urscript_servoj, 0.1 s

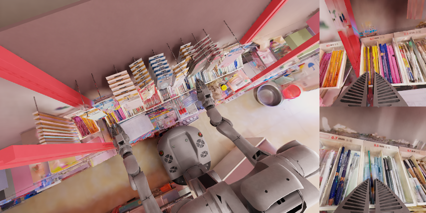R joints -77 -10 -14 -116 1 -20 -28, 532 -240 299, 92 -21 -34, -15 -97 21, 12. L joints 91 21 -20 -122 -18 20 -1, 478 442 325, 90 13 -41, 6 -98 -18, 13. Camera 251 209 1310, 21 -10 -97, -41 -91 0
servoj([-1.3426, -0.1765, -0.2446, -2.0195, 0.0152, -0.3571, -0.4810]) # right
rq_move(230) # right
servoj([1.5876, 0.3661, -0.3574, -2.1228, -0.3202, 0.3464, -0.0214]) # left
rq_move(228) # left

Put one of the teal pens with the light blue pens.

servoj([-1.3407, -0.1751, -0.2415, -2.0223, 0.0235, -0.3622, -0.4748]) # right
rq_move(231) # right
